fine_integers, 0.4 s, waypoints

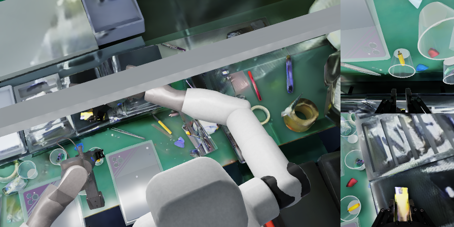R 540 86 112, 25 54 -80, 91 -42 0, 26. L 417 134 99, 47 -19 -86, 26 96 -7, 17. Camera -58 94 1329, 36 -19 -92, -47 -88 0
54027,8638,11236,-22729,-14523,-7489,2575,41688,13395,9917,3172,26029,-1854,1687

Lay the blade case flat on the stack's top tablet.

54418,8468,10773,-22805,-14527,-7455,1878,41715,13413,9915,3176,26032,-1846,1646
